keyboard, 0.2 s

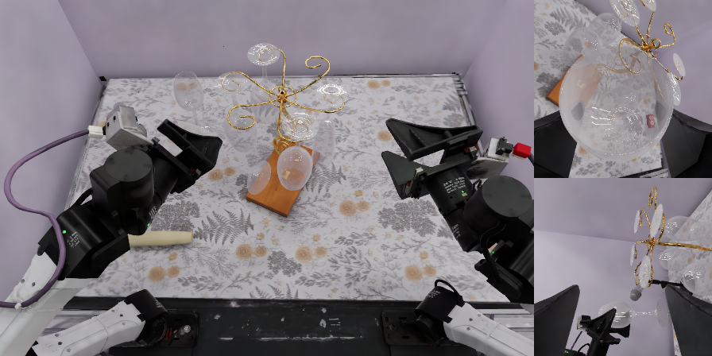R 192 520 380, -29 0 96, 15 99 5, 89. L -131 561 398, 26 24 94, 70 -72 -1, 75. Camera 934, -2 86 52, 100 3 0

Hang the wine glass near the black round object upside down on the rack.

R> r5 s1 e6 j4 L> d5 r18 s6 q1 l8 x15
